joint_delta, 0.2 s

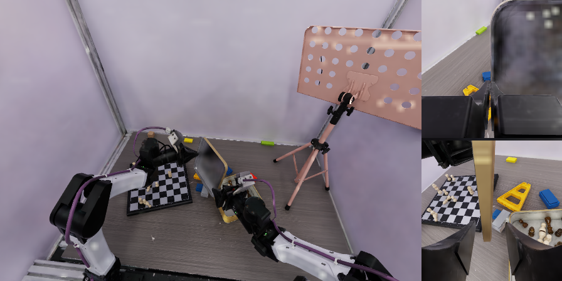R joints 45 73 29 40 10 16, 298 -36 189, 82 57 -8, 53 -81 -26, 45. L joints -13 101 58 42 44 0, 444 77 211, 53 -85 -2, -85 -53 3, 2. Camera -89 -22 828, 71 5 -71, 9 -100 3

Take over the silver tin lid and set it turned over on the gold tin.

R495500521504491500496 L500500500500500500498
